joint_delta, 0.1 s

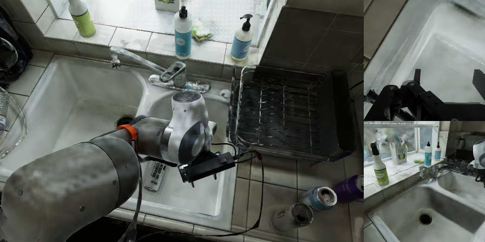R joints -12 4 -12 -129 -24 123 -42, 409 -271 12, -29 -27 -92, -56 83 -7, 72. Camera 184 -258 828, 45 13 -88, 27 -96 0

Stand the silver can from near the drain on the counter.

R492517506496627522501499
